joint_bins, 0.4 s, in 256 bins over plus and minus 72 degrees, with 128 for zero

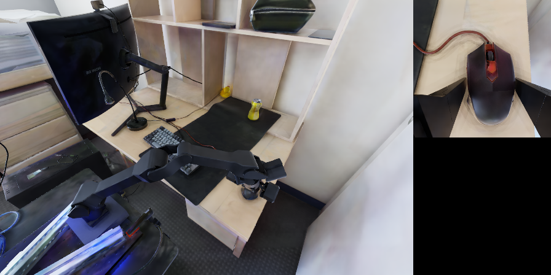R joints -50 152 130 -50 -21 -47, 420 -401 23, 48 0 -88, 1 -100 1, 66. Camera -6 -467 618, 63 42 -65, 56 -83 0

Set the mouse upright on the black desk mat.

135 108 105 132 131 136 177
